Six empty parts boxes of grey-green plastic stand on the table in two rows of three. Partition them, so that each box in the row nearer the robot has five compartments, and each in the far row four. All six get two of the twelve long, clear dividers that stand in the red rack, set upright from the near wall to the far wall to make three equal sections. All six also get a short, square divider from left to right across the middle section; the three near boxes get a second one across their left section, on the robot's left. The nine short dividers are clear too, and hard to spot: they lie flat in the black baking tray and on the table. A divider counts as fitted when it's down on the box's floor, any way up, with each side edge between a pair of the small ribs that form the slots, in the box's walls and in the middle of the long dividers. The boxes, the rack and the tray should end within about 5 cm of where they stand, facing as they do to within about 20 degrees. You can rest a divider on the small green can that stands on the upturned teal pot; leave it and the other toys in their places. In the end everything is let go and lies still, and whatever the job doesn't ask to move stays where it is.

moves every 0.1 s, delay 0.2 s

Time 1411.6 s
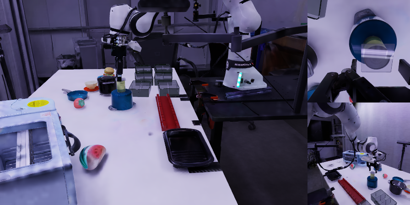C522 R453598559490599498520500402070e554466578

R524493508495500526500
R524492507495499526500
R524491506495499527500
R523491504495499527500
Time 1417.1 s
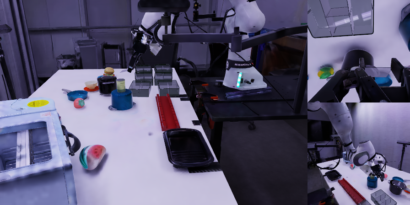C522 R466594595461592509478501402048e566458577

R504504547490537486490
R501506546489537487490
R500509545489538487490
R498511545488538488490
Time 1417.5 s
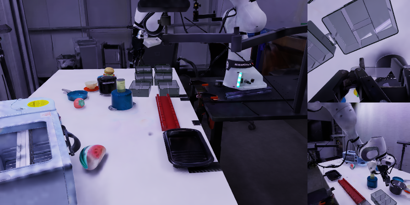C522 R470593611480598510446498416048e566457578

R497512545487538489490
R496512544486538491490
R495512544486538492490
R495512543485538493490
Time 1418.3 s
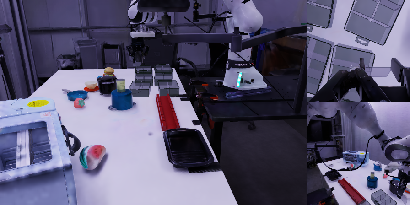C522 R474594639500599487403496474048e555466588

R493512541483538500490
R493512541483538501490
R493512542483539502490
R492512543483539504490
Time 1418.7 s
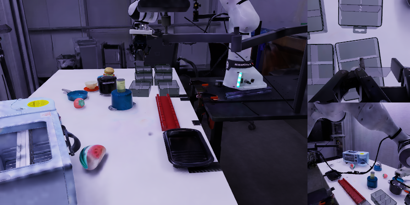C522 R475595653492596472401495511048e551471597

R492512543484539506490
R492512544484538507490
R493511545485538508490
R493511547485538509490
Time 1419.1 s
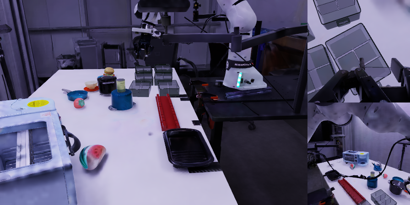C522 R476596667475590464412494547048e551475607

R493510549486539510490
R494511553487539512490e508514533
R495512557488539512490e509514532
R497513559490538512490
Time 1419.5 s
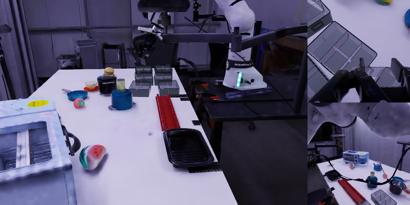C522 R477597682452581466435494575048e552477615

R498513560491536511490
R497517552493531509490
R497521545494527507490
R495528529496519504490
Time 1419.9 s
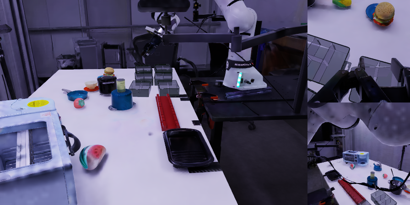C522 R478597698432570479464494593048e556480623

R495532517497513501490
R495528510498508500490
R495522507498506499490
R496516507499506500490
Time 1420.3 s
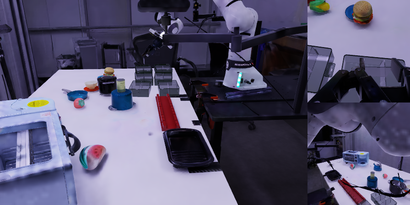C522 R478601706426566487479495598048e556483627

R498513507499506500490
R499512507499506500490
R499512506499505499490
R499511505499504499490
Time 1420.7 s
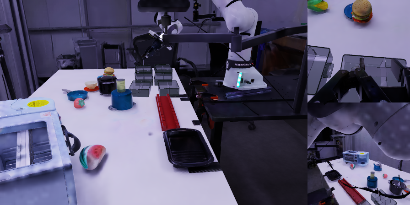C522 R478603706425565488480496598048e555485627

R499508503499503499490
R499504502
hold
hold
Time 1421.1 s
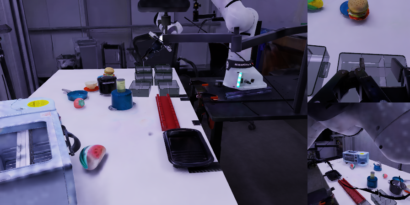C522 R478606707425566490483496599048e554486628

hold
hold
hold
hold
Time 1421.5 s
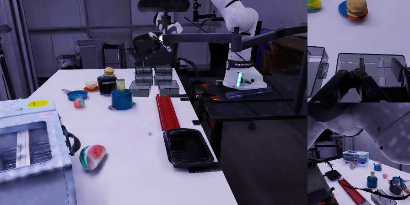C522 R477606708425566490484497599048e554487628

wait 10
R501500498
R501500498500500501490
R501500498
R501500498
hold
hold
hold
hold
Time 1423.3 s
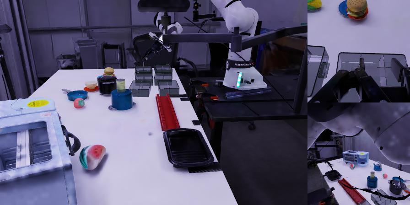C522 R478607708426566490485497599048e554487628

hold
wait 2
R499498499
R499497499
R499499499
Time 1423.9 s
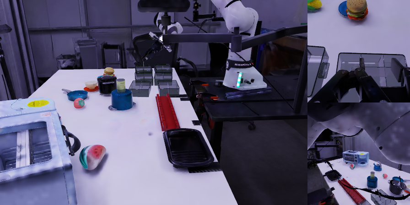C522 R478606708425566491485496599048e554487628

hold
hold
hold
hold
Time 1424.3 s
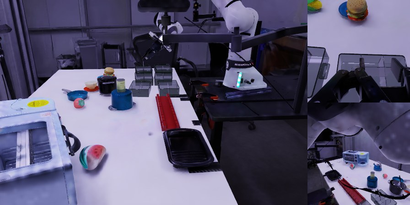C522 R477606707425565491485496599048e554486628

hold
R499504501
R499507501
R499510501
R499510502
R500509503
R500508503
R500508503
R500508503
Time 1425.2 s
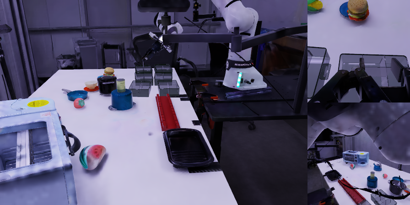C522 R477606707424565491485497599048e555486628

R500508503
R500508503
R499508503
R499508503
R499507502
R499507502
R499505502
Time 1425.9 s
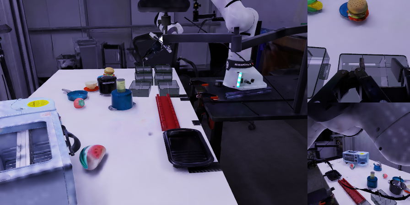C522 R477607707424564490485497599048e554487629

R498500503
R498495503
R498493502
R500494501
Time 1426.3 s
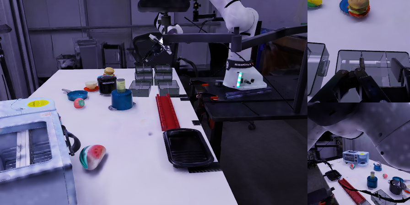C522 R477610707425565490484497599048e554489629

R501496500
R502497500
R502497500
R502497499
R502497499
R502497498
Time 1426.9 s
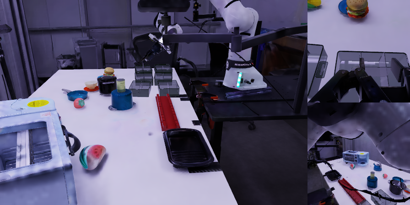C522 R477609708425565490484496599048e554489629

R502498498
R502499497
R502500497
R502500497
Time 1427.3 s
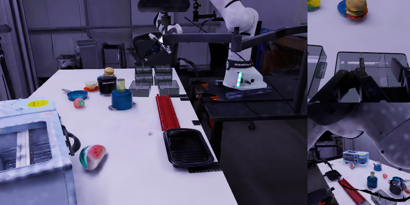C522 R477608708425565491484496599048e554489629

R501501498
hold
hold
R499501500
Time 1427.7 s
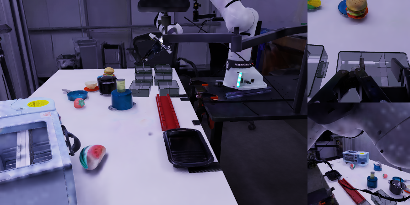C522 R477608708425565491485496599048e554488629

R498502501499499500490
R498503501
R498505501
R498506501
R498507501
R498509501
R498510501
R498513501
R498515501
R498518502
